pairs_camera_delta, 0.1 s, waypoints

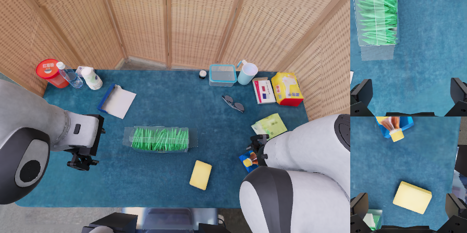R 233 144 526, -1 36 93, 2 93 -36, 85. L -233 92 536, 12 36 92, -7 93 -36, 85. Camera 841, 1 -37 -93

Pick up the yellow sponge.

R: position x=-26 y=+13 z=+54 rotation rx=-1.2 ry=-8.6 rz=-15.0 | L: position x=+40 y=+14 z=+25 rotation rx=-1.3 ry=+14.6 rz=-7.4
